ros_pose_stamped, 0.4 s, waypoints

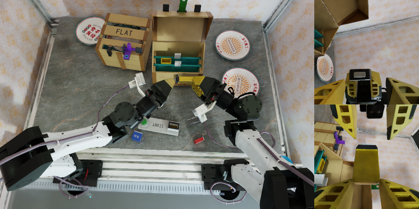R 293 -142 255, 51 85 12, -18 -3 98, 33. L 275 -59 263, 70 -71 10, -18 -4 98, 52. Camera 10 -29 844, 32 2 -95, 3 -100 -1
right_pose: {position: {x: 0.2926, y: -0.1417, z: 0.2554}, orientation: {x: 0.135, y: 0.650, z: 0.705, w: 0.249}}
right_gripper: {position: 0.0328}
left_pose: {position: {x: 0.2753, y: -0.0595, z: 0.2631}, orientation: {x: 0.640, y: 0.202, z: 0.335, w: 0.661}}
left_gripper: {position: 0.0524}

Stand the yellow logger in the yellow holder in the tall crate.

right_gripper: {position: 0.0000}
left_pose: {position: {x: 0.2901, y: -0.0788, z: 0.2569}, orientation: {x: 0.647, y: 0.198, z: 0.337, w: 0.654}}
left_gripper: {position: 0.0530}
